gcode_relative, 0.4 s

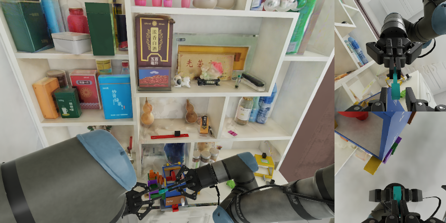R 351 34 221, 0 90 -43, -83 -24 -51, 6. L 349 87 198, 24 -97 8, -83 -25 -50, 28. Camera -95 108 817, 86 -9 -50, -8 -100 3

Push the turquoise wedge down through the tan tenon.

T1 G91 G1 X0.0 Y0.0 Z0.0 A0.0 B0.0 C0.0 S0.0
T2 G91 G1 X1.2 Y-3.7 Z0.2 A0.0 B0.0 C0.0 S28.1
